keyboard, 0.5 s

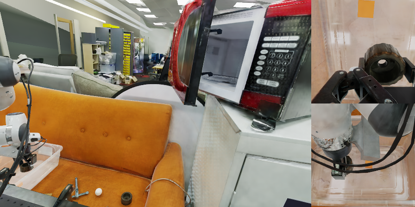R -716 719 736, 0 100 -2, -99 0 15, 60. Camera 790, 3 33 94, 100 -8 0

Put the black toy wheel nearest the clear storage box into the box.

> a1 f22 x40
